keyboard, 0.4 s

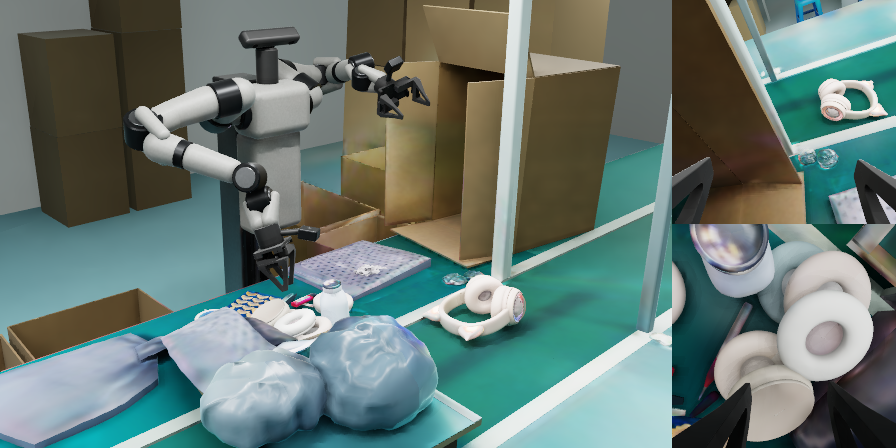R -110 696 1531, 32 93 -20, -17 -15 -97, 48. L 206 403 1999, 59 37 -72, -81 28 -52, 89. Camera 818, 0 34 94, 100 0 0

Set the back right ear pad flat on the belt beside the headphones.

R> a3 s6 e1
